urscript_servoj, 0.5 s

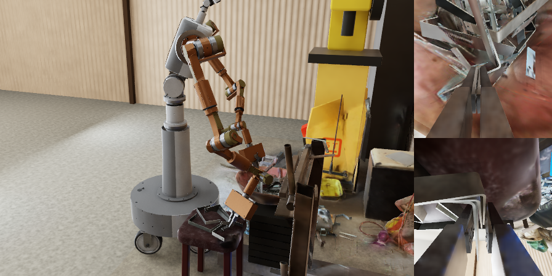R joints 129 -68 -126 -52 38 87 -9, 304 -498 438, -49 -28 -83, 57 -82 -6, 7. L joints 24 99 15 -55 -19 41 -69, 491 -76 522, 30 -34 -89, -76 -65 -1, 0. Base. Head 0 60. Camera 187 -2071 1456, 0 94 -34, 100 0 0
servoj([2.2434, -1.1851, -2.2019, -0.9016, 0.6567, 1.5238, -0.1596]) # right
rq_move(233) # right
servoj([0.4137, 1.7254, 0.2617, -0.9526, -0.3308, 0.7135, -1.1978]) # left
rq_move(255) # left
set_base([0.000, 0.000, 0.0000])
set_head([0.0001, 1.0474])

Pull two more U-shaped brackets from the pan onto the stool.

servoj([2.2432, -1.1860, -2.2032, -0.8985, 0.6565, 1.5227, -0.1614]) # right
rq_move(188) # right
set_base([0.000, 0.000, 0.0001])
set_head([0.0001, 1.0452])
